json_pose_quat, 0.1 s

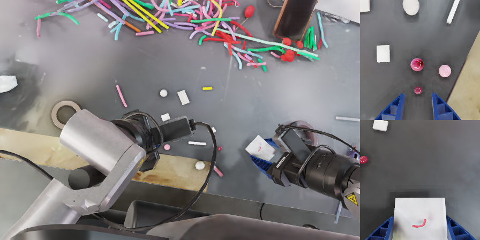R 244 -183 30, 26 39 -88, 83 -55 0, 49. L 219 89 29, 23 -41 -88, -87 -50 1, 26. Camera 100 233 855, 20 -23 -95, 16 -95 27
{"right": {"position": [0.244, -0.183, 0.030], "rotation": [0.114, -0.855, -0.458, -0.215], "gripper": 0.049}, "left": {"position": [0.219, 0.089, 0.029], "rotation": [0.123, 0.840, -0.485, 0.208], "gripper": 0.026}}

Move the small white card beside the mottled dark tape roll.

{"right": {"position": [0.245, -0.180, 0.025], "rotation": [0.114, -0.854, -0.460, -0.215], "gripper": 0.044}, "left": {"position": [0.221, 0.086, 0.025], "rotation": [0.122, 0.840, -0.485, 0.210]}}
